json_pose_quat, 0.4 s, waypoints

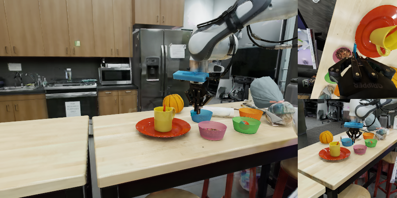R 425 36 116, 2 0 -100, 99 11 2, 8. Camera -53 635 337, 79 -57 -22, -59 -81 -1
{"arm": {"position": [0.425, 0.036, 0.116], "rotation": [0.006, 0.669, 0.744, 0.009], "gripper": 0.008}}

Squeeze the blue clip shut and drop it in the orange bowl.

{"arm": {"position": [0.401, -0.098, 0.123], "rotation": [-0.002, 0.699, 0.715, -0.001], "gripper": 0.000}}
